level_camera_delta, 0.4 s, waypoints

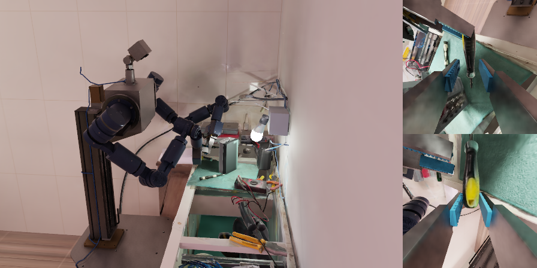R -18 770 1762, 3 72 70, -1 70 -72, 24. L 33 759 1802, -25 78 -58, -34 49 80, 31. Camera 845, 0 34 94, 100 0 0

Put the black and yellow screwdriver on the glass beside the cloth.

R500500500500500500476 L496497497498500502502
